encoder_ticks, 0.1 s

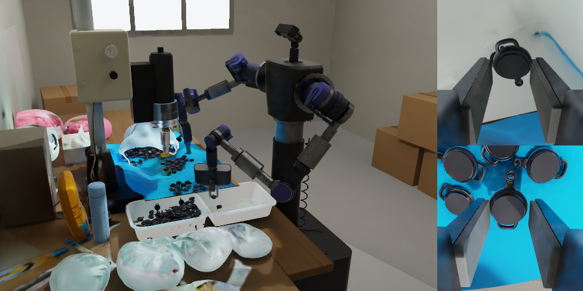R joints 142 -48 -126 -99 72 119 61, 384 -337 137, -13 1 -99, -9 -100 1, 25. L joints 54 85 -60 -93 -45 109 -125, 406 155 106, -15 -31 -94, 90 -43 0, 25. Camera 935 1678 930, -32 -88 -34, -94 34 0
3658,1506,612,924,2871,3405,2747,25,2659,3013,1363,987,1534,3293,626,25

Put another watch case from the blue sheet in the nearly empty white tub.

3667,1506,618,922,2879,3417,2751,14,2649,3008,1352,975,1524,3309,620,15
